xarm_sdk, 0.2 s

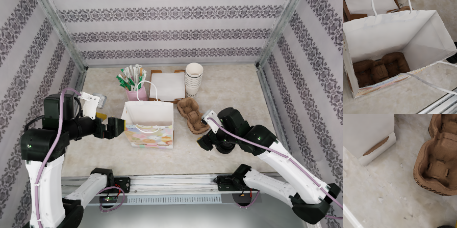R 165 -142 220, 43 47 -77, 73 -69 -1, 85. L 149 203 372, 54 -54 -64, -43 -84 34, 93. Camera -161 0 948, 50 1 -87, -1 -100 -1
right.set_servo_cartesian([164.5, -142.1, 219.9, -179.0, -39.8, 45.9])
right.set_gripper_position(776)
left.set_servo_cartesian([149.4, 202.8, 372.2, 151.8, -43.3, -6.8])
left.set_gripper_position(850)

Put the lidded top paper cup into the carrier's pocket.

right.set_servo_cartesian([171.7, -165.2, 203.1, -180.1, -44.0, 40.6])
right.set_gripper_position(783)
left.set_servo_cartesian([149.5, 202.8, 372.0, 151.8, -43.2, -6.7])
